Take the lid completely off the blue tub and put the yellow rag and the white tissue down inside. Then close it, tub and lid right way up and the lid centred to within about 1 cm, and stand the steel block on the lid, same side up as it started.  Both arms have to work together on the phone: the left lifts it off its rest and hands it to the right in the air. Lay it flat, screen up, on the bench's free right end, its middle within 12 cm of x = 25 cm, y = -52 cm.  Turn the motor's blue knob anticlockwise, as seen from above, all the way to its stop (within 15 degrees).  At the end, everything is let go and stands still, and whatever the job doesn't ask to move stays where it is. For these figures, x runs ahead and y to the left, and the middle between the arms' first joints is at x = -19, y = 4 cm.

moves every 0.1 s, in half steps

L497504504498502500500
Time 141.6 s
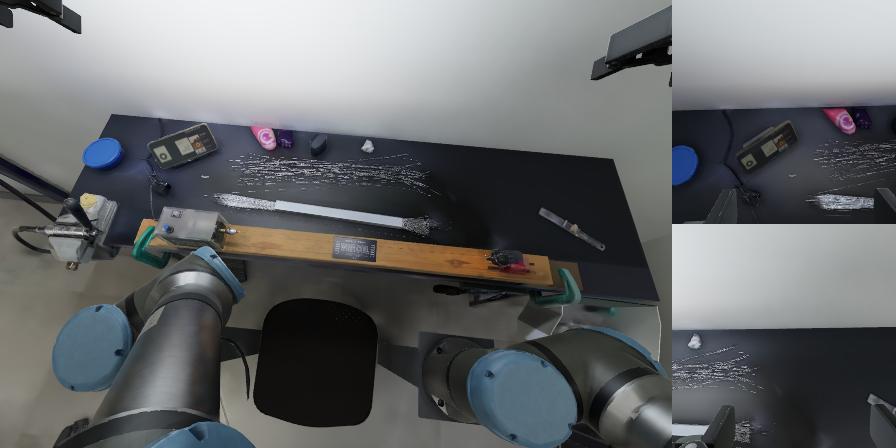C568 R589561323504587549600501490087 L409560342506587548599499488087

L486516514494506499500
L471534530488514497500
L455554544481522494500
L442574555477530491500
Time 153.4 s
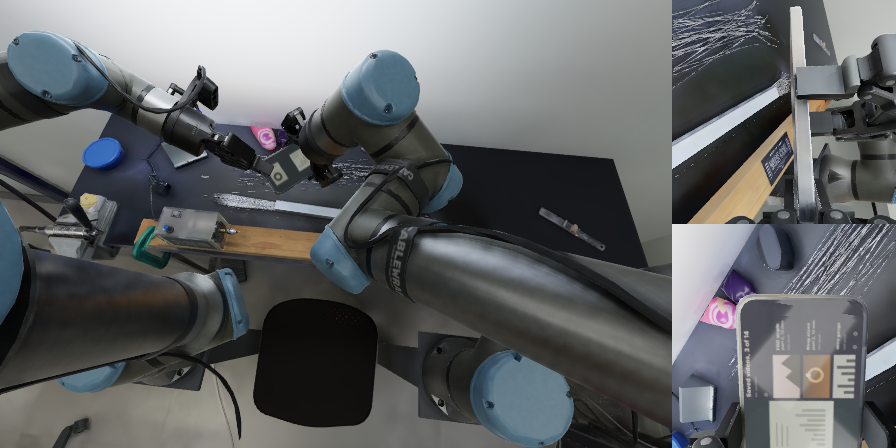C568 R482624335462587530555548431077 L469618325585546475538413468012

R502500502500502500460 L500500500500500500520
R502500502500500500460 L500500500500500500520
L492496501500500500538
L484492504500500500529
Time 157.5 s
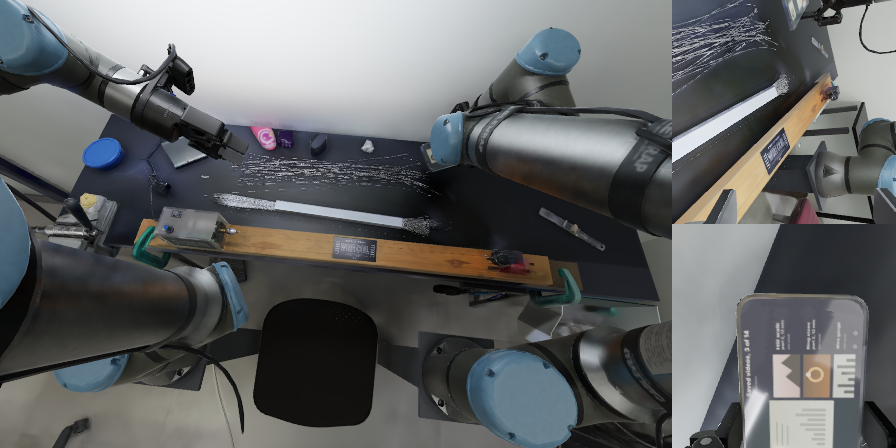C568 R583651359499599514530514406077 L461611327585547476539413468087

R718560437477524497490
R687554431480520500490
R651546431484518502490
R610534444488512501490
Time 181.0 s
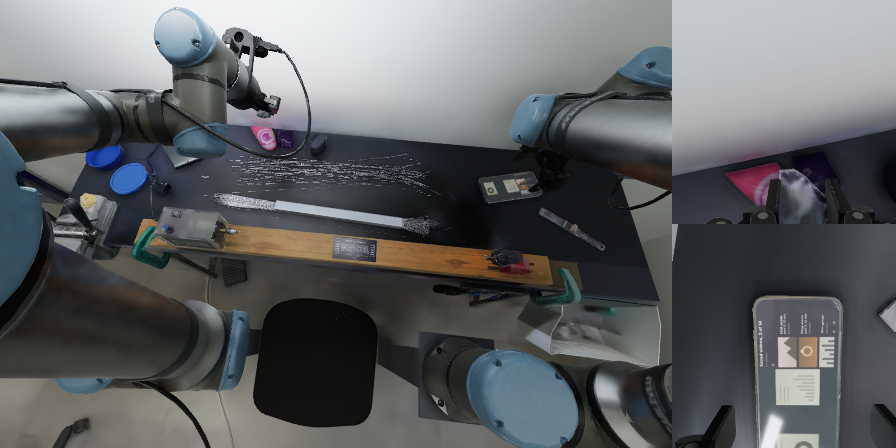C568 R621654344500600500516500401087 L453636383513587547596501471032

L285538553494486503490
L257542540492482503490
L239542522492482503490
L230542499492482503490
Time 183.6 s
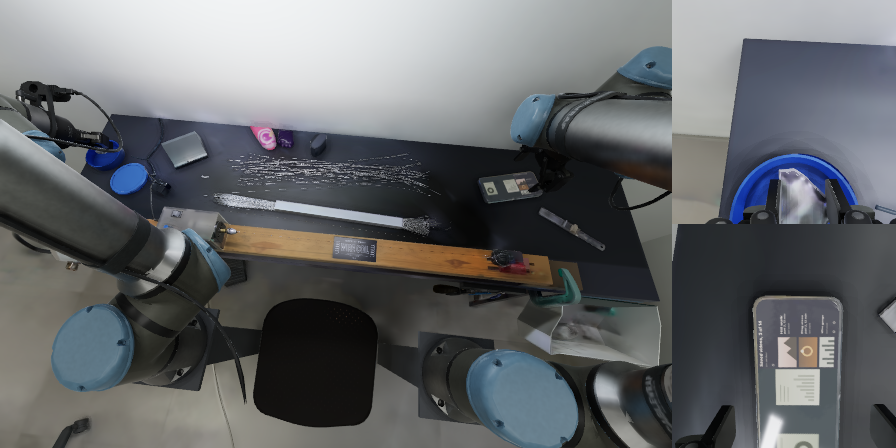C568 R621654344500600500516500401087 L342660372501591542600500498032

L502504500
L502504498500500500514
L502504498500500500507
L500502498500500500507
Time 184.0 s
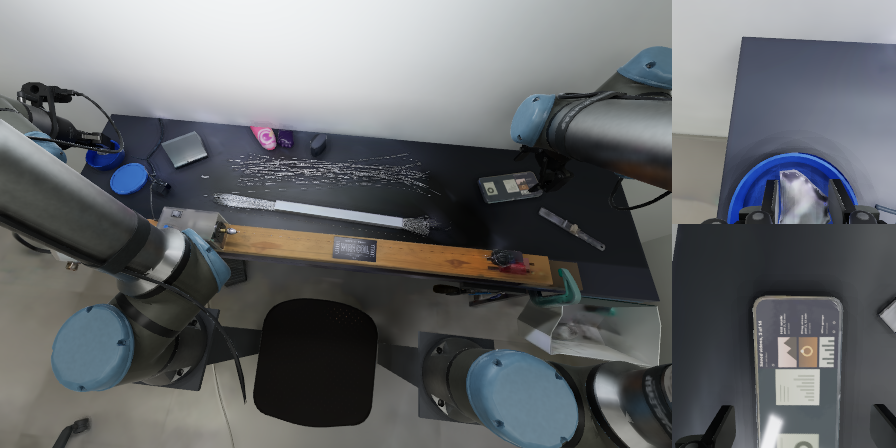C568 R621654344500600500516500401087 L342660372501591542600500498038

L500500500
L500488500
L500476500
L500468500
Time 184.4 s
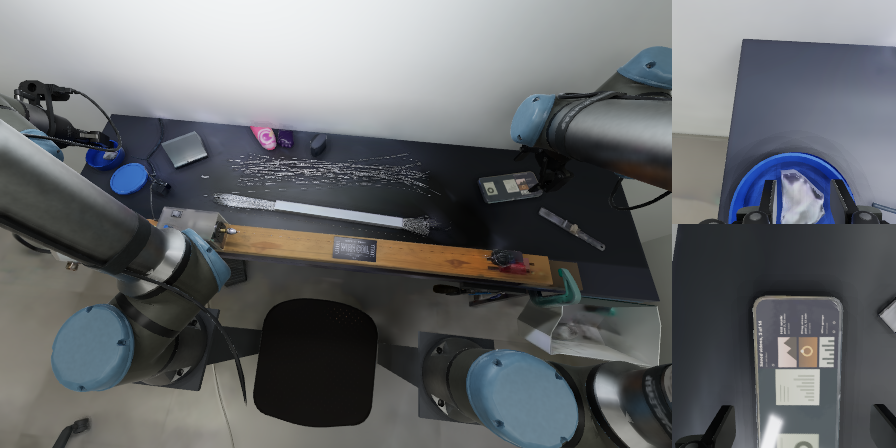C568 R621654344500600500516500401087 L342658372501591542600500498038

L500476502500500500521
L500484502500500500521
L498492502500500500520
L498494500502498500508
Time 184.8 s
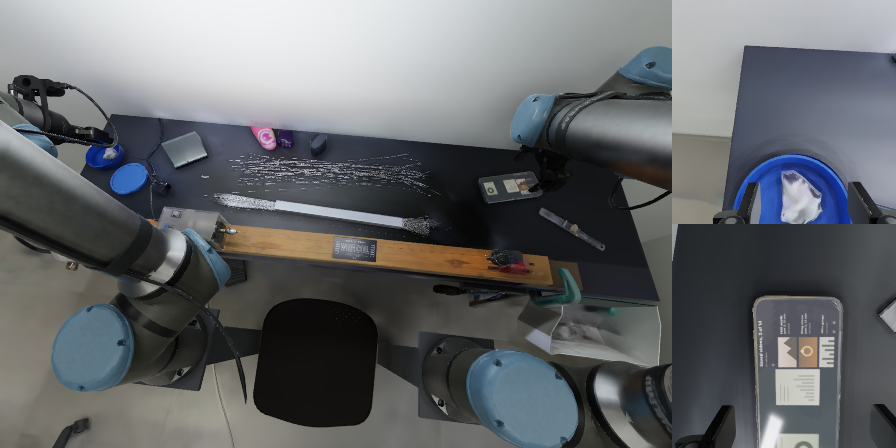C568 R621654344500600500516500401087 L342656372501591542600500498059

hold
hold
hold
hold
L501498492496500500500
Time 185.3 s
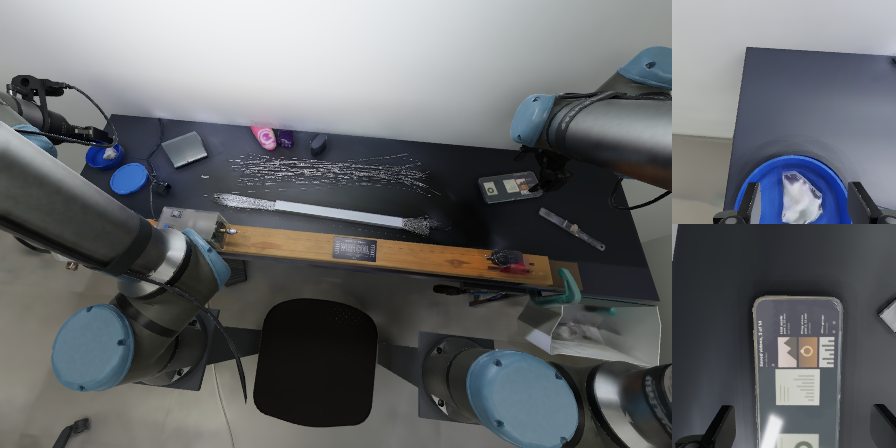C568 R621654344500600500516500401087 L342655372501591542600500499059

L506498467486500502500
L512496432472502503500
L518488399460504503500
L525480374452506504500
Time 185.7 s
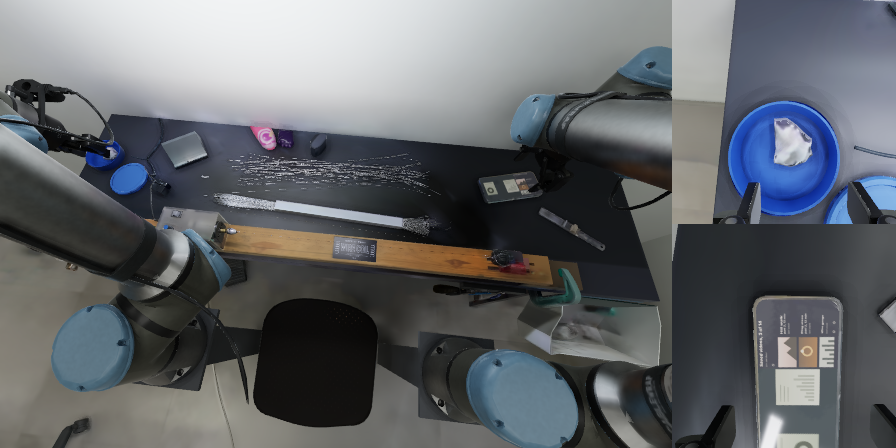C568 R621654344500600500516500401087 L344654359500597525600501497059

L531472359448506502500
L535464355448508502500
L534462365452510502500
L529464390462510501500
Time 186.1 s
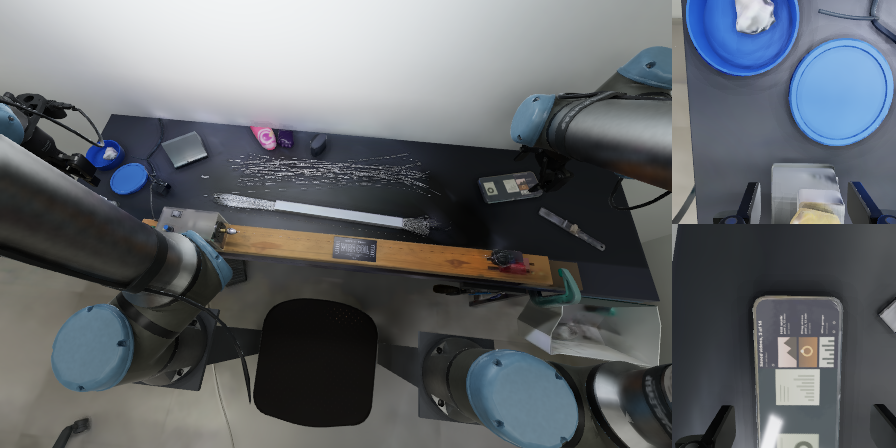C568 R621654344500600500516500401087 L350648333499600494600501492059

L520474429476508501500
L510488469490504499500
L503498492
hold
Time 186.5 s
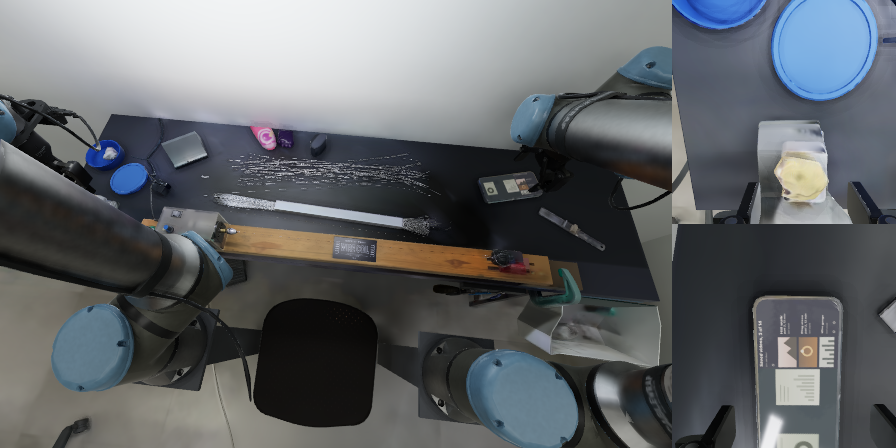C568 R621654344500600500516500401087 L352646327499599486599500489059

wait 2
L502510498
L502520498
L502526498
L502524498
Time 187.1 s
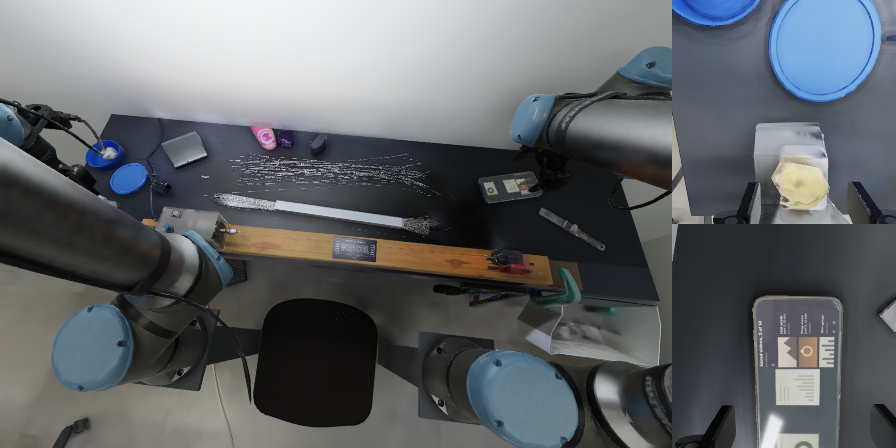C568 R621654344500600500516500401087 L352649327499599486599500489059

L502520498
L502518498
L502516498
L500516498
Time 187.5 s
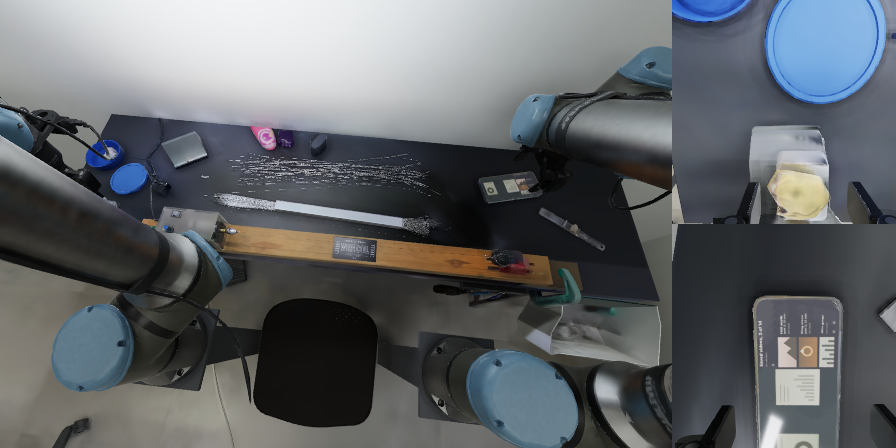C568 R621654344500600500516500401087 L352652326499599486599500489059

L500510500
L500508500
L500506500
L500506500
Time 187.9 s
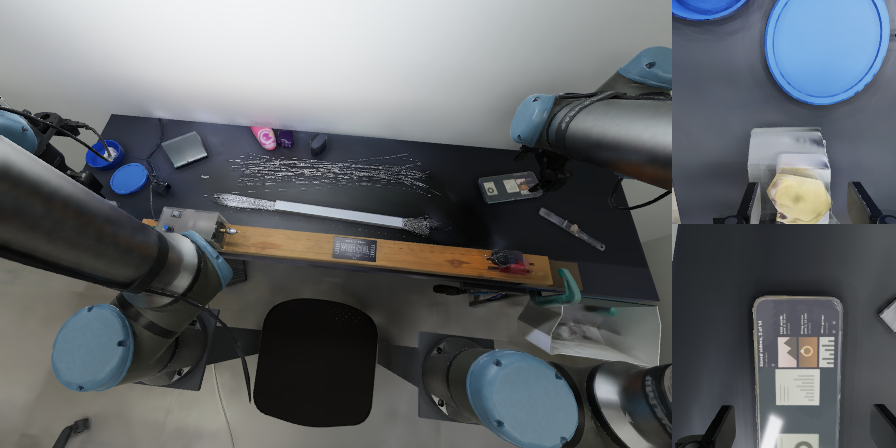C568 R621654344500600500516500401087 L352653326499599486599500489059

hold
L500500500500500500480
L500500500500500500480
L500500500500500500481
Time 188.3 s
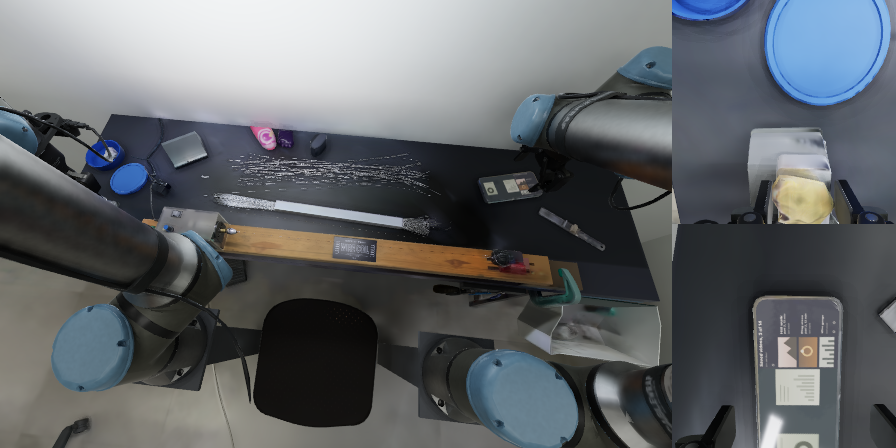C568 R621654344500600500516500401087 L352653326499599486599500489042

hold
hold
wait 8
L500488500
L500476502
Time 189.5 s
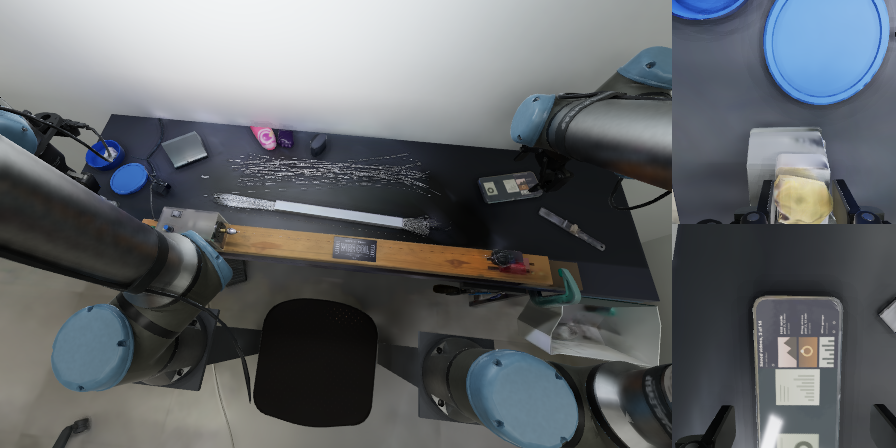C568 R621654344500600500516500401087 L352652326499599486599500489040

L498474502
L498480502
L498488500500500502479
L498490500500500502479
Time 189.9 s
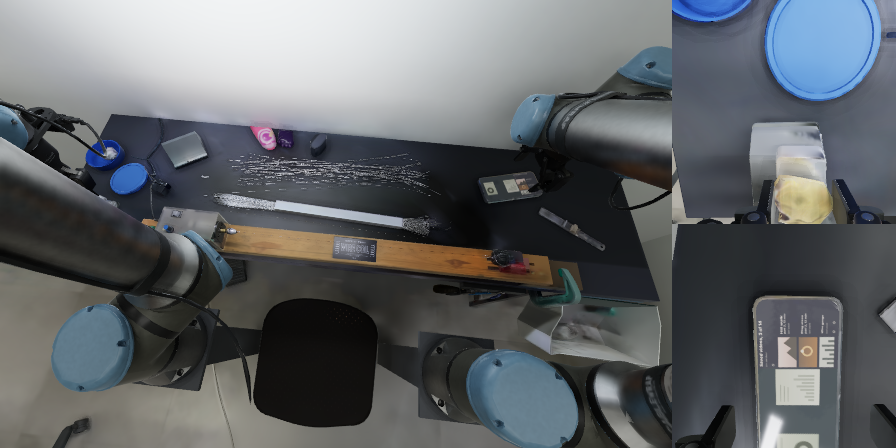C568 R621654344500600500516500401087 L352649326499599486599500489039

L498492502500500502460
L498492502500500500461
L498492502500500500461
L498494500500500500462
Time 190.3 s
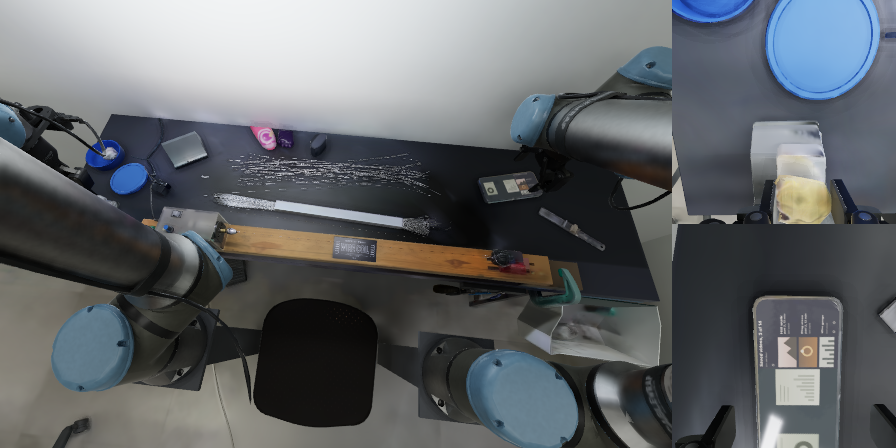C568 R621654344500600500516500401087 L352649326499599486599500489038

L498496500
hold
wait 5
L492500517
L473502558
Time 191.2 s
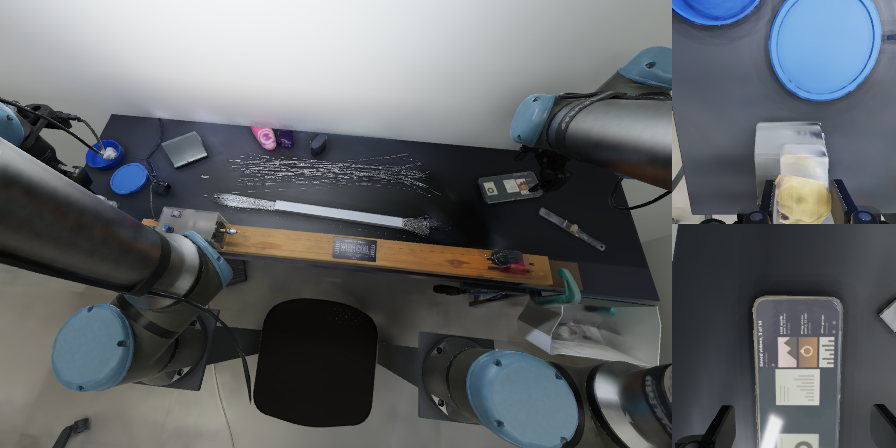C568 R621654344500600500516500401087 L351648328498599486599500489038

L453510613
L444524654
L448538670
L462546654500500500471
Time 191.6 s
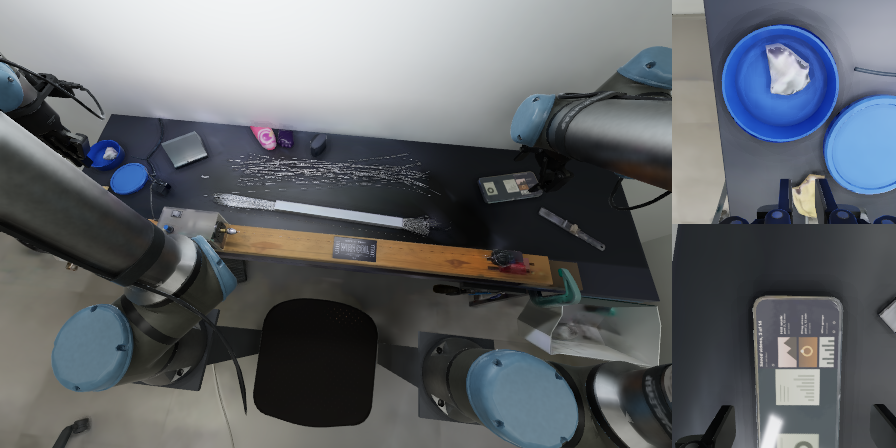C568 R621654344500600500516500401087 L341652355498599486599500489011

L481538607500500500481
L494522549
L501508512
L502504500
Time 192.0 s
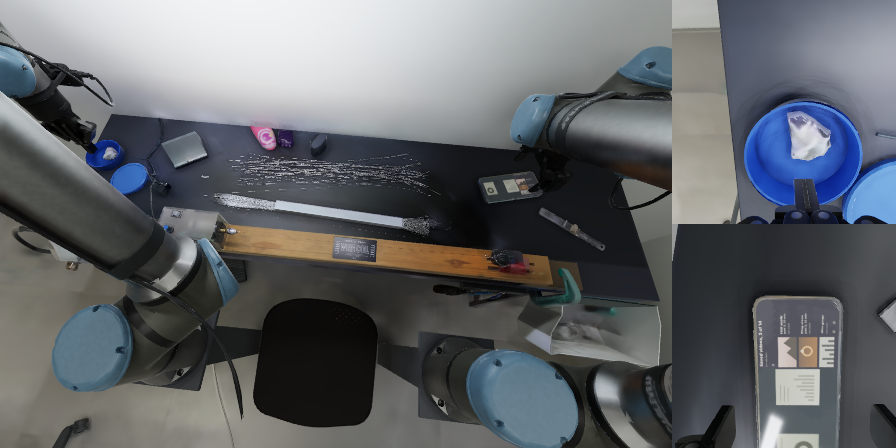C568 R621654344500600500516500401087 L340655364498599486599500489000

L502504500
L502504500
L502504500
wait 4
L505494489500500500515
L510488481500500500515
L513482472500500500514
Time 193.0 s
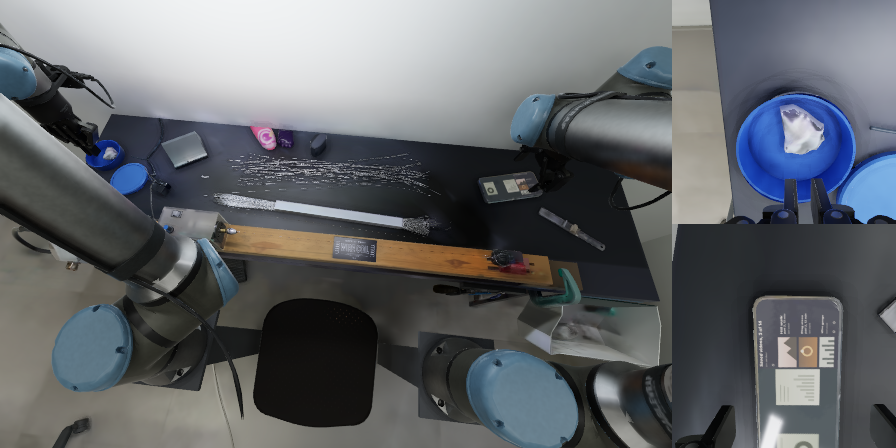C568 R621654344500600500516500401087 L341655362498599486599500489014

L511480474
L511480474
L511480474
L511480474
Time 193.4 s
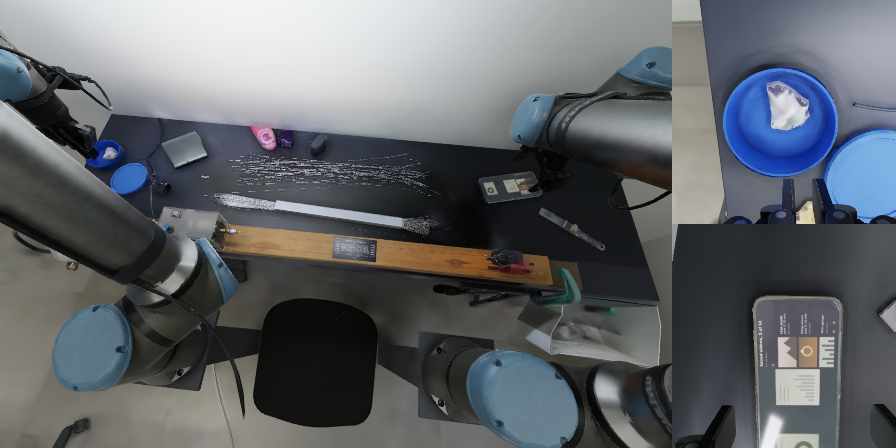C568 R621654344500600500516500401087 L343652358499599486599500489014

L511482472500500500515
L511482472500500500515
L511482472500500500515
L511480472
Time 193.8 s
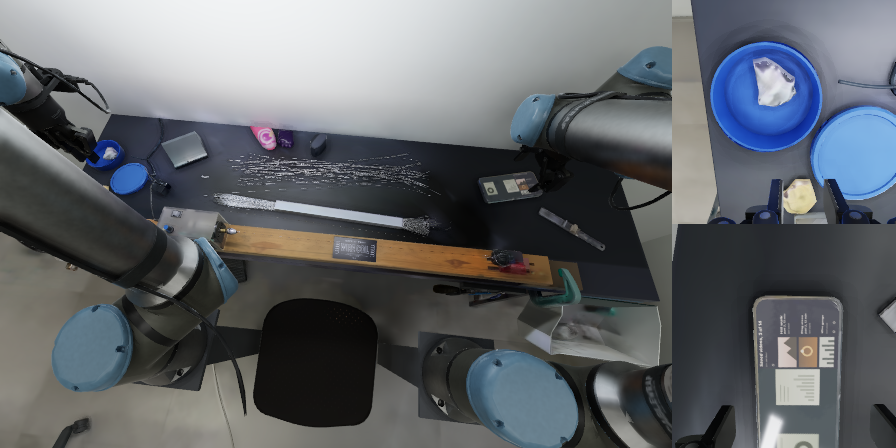C568 R621654344500600500516500401087 L346649353499599486599500489029

L511482472
L511482472
L511482472
L509484471500500502515
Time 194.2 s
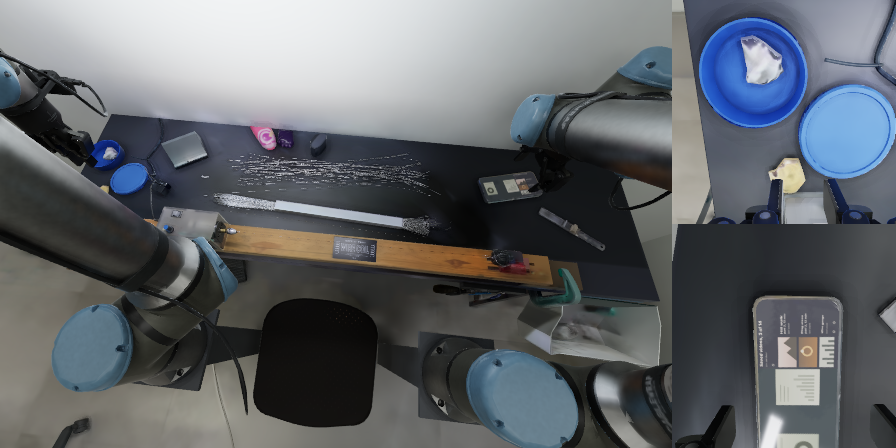C568 R621654344500600500516500401087 L348646348499599486599500489030

L508486469500500502515
L506488469500500500514
L507488471
L506490469
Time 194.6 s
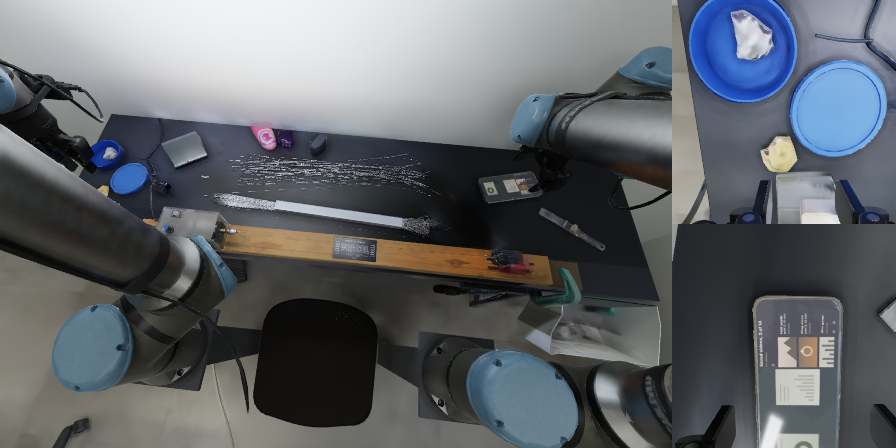C568 R621654344500600500516500401087 L349645342499599485599499489045

L509490471
L507490471
L504490481
L502492482500500502515
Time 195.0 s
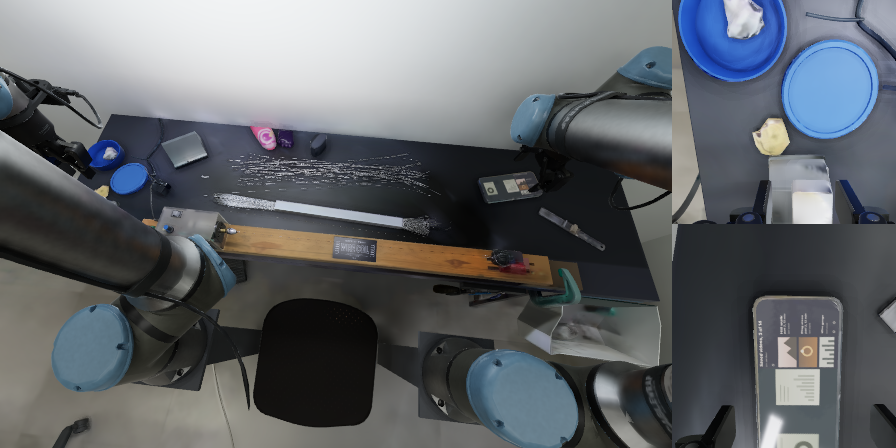C568 R621654344500600500516500401087 L351644338499599486599499489045

L502494482500500502515
L501496478502500502514
L502496482
L502496484
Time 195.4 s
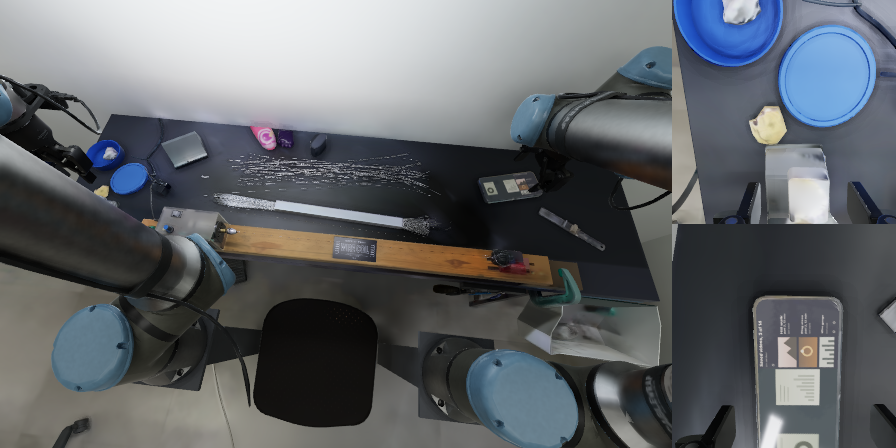C568 R621654344500600500516500401087 L351643335499599486599500489059

L500496486
L500496486
L501496488
L501496490
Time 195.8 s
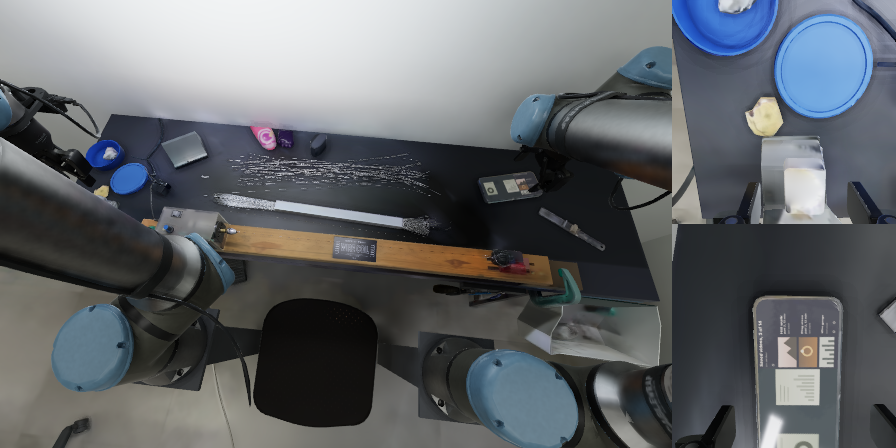C568 R621654344500600500516500401087 L352643332499599486599500489059

L499496490
L499496492
L499496492
L499496492
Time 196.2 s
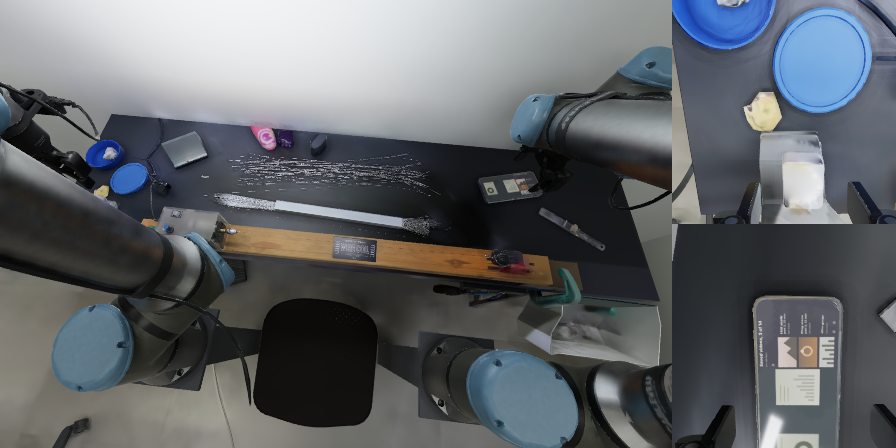C568 R621654344500600500516500401087 L352643331499599486599500489059

L499496492
L499496494
L499498494
L499498494
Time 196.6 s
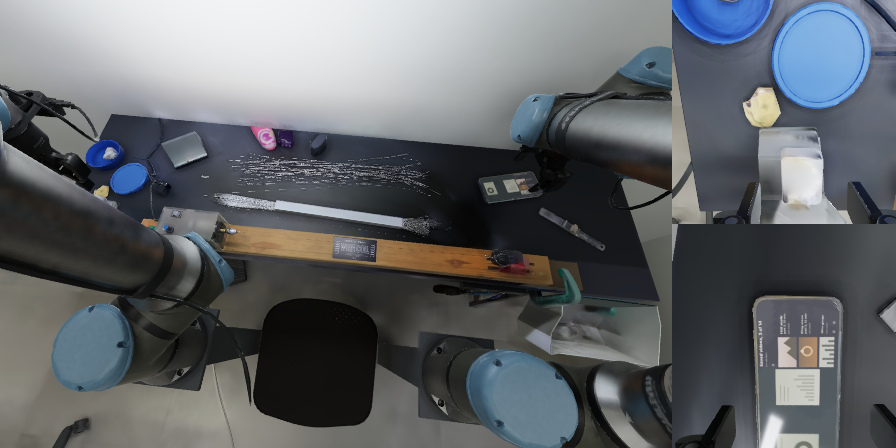C568 R621654344500600500516500401087 L352643330499599486599500489059

L499496494
L499496494
L499496494
L499498492
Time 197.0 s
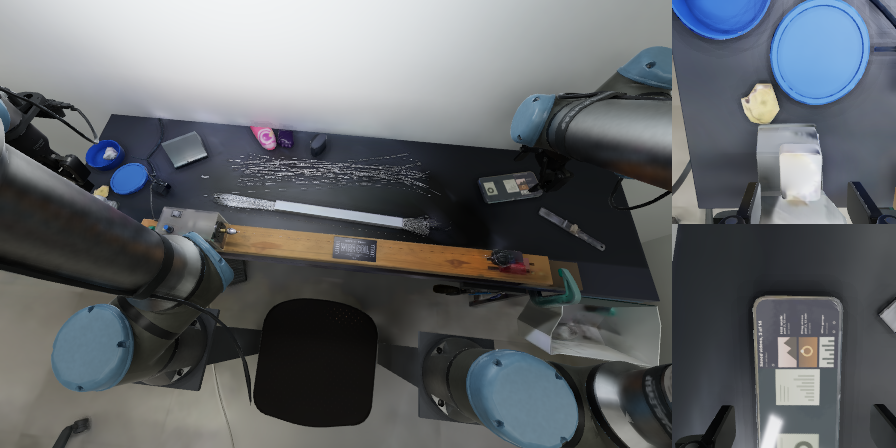C568 R621654344500600500516500401087 L352643329499599486599500489059

L499496494
L499498494
L500496496
L500498496
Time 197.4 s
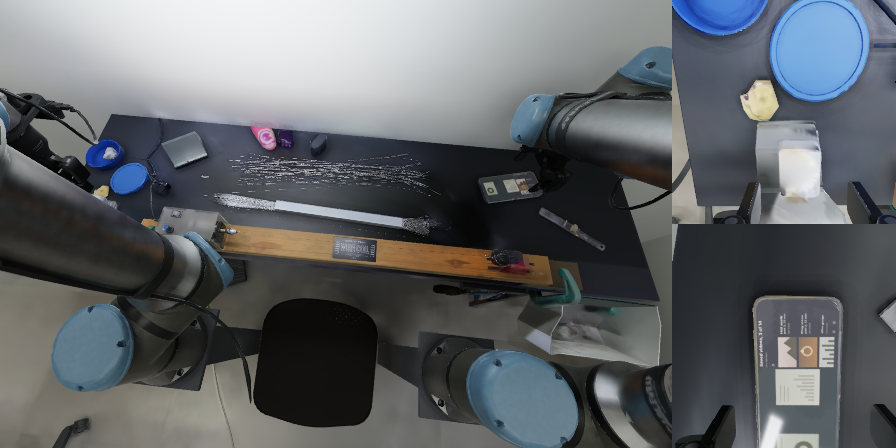C568 R621654344500600500516500401087 L352643328499599486599500489059

L500496498
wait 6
L488518514502490500500
L463556541512468501500
L441592564520450500500
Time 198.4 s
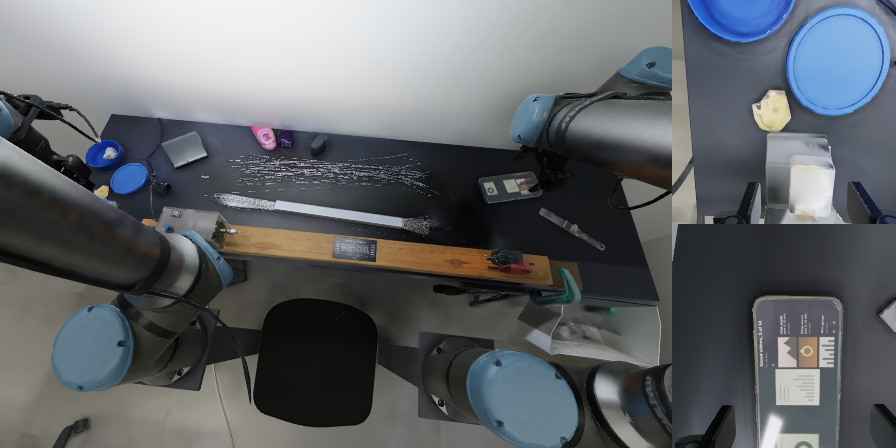C568 R621654344500600500516500401087 L348648332499600491600501501059

L448588555518452500500
L473550527508474499500
L493514509502492500500
hold
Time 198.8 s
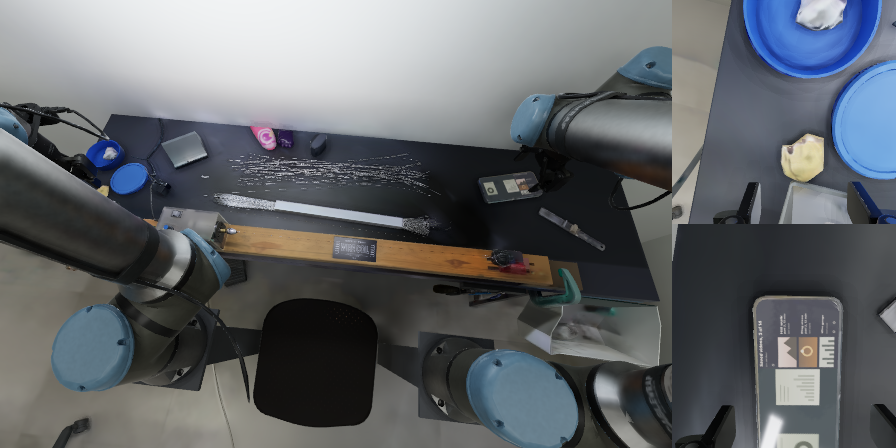C568 R621654344500600500516500401087 L344656337501600496599500517059

hold
hold
L502512500500500500484
L502520498500500500484
L503526496500500500485
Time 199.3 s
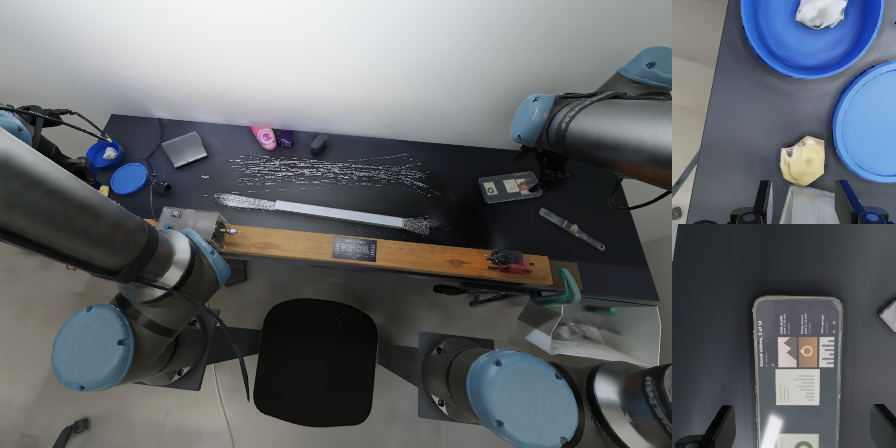C568 R621654344500600500516500401087 L344658337500600496599500517044

L503516496
L502516498
L500516498
L502520498
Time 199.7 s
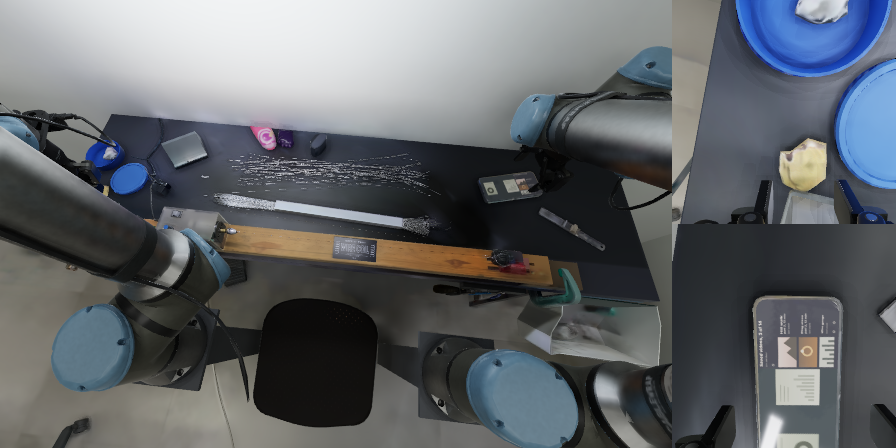C568 R621654344500600500516500401087 L344661337500600496599500517043

L502516498
L502512500
L500510500
L502512500
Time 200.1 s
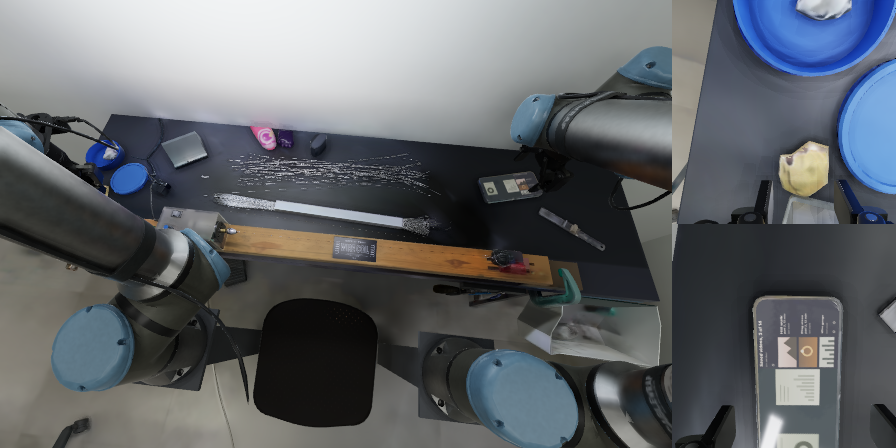C568 R621654344500600500516500401087 L344663337500600496599500517043

L502512498
L502512498
L502508500
L502510500
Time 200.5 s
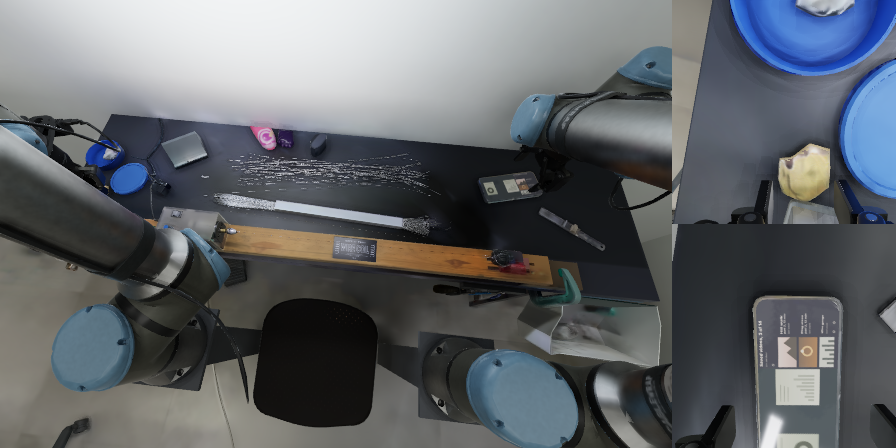C568 R621654344500600500516500401087 L344664337500600496599500517043

L502508500
L502510500
L500508500
L502506500
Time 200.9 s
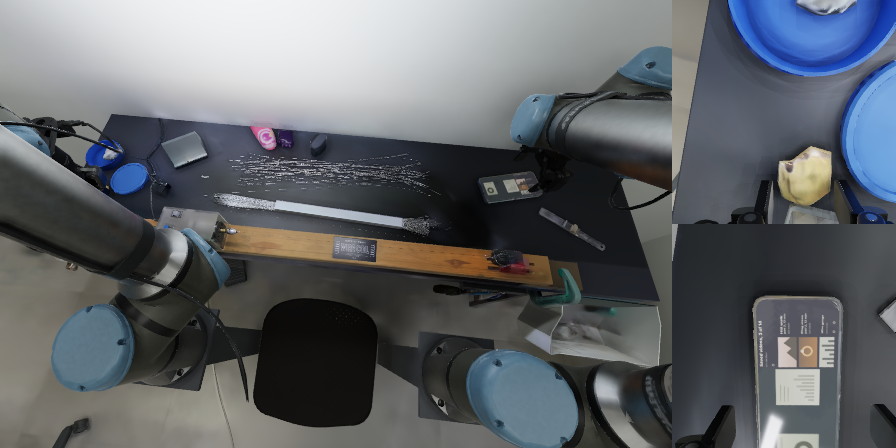C568 R621654344500600500516500401087 L344666337500600496599500517043

L500506502
L500504502
L500506504
L499504504
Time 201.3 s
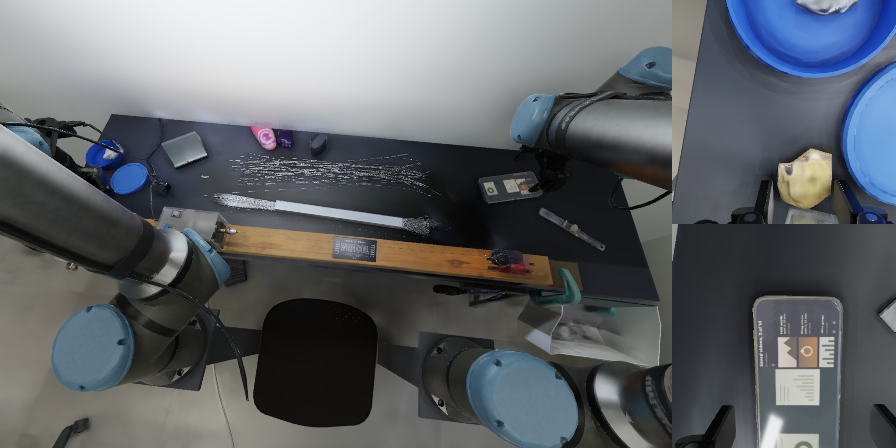C568 R621654344500600500516500401087 L344666337501600496599500517043

L499504504
L499502504
L501502506
L499504506
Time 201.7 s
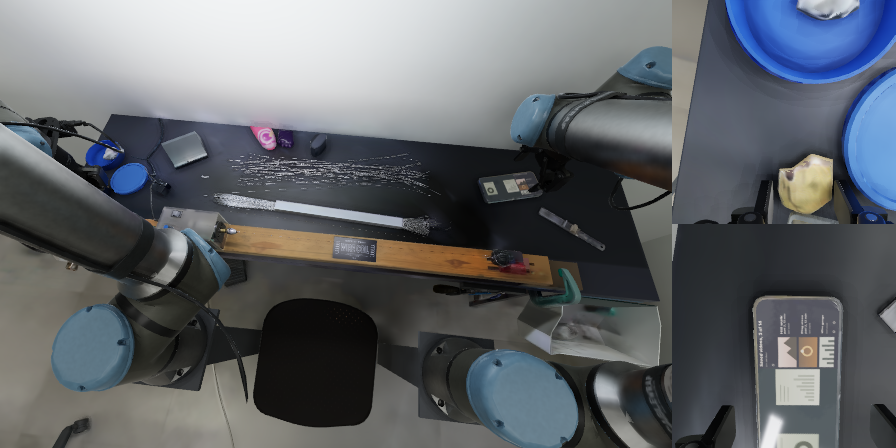C568 R621654344500600500516500401087 L344667338501600496599500517043

L499504506
L499504504
hold
L500502500500500500488
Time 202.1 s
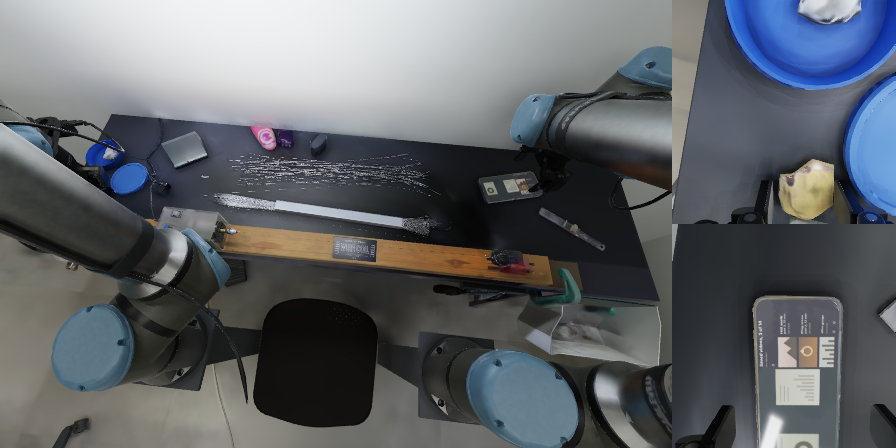C568 R621654344500600500516500401087 L343667338501600496599500517043

L502502500500500500488
L502502500500500500488
hold
hold
